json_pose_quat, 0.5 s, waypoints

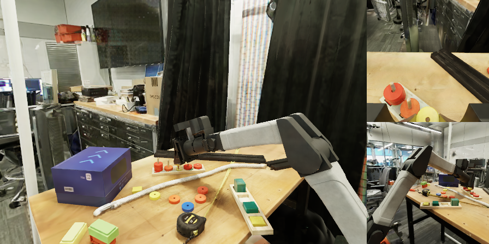R 639 -17 49, 92 -2 -40, -1 -100 2, 32. Camera 67 476 393, 72 -66 -23, -68 -73 -2
{"arm": {"position": [0.639, -0.017, 0.049], "rotation": [0.013, 0.836, 0.002, 0.549], "gripper": 0.032}}

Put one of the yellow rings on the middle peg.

{"arm": {"position": [0.637, -0.016, 0.042], "rotation": [0.011, 0.839, -0.002, 0.544], "gripper": 0.020}}
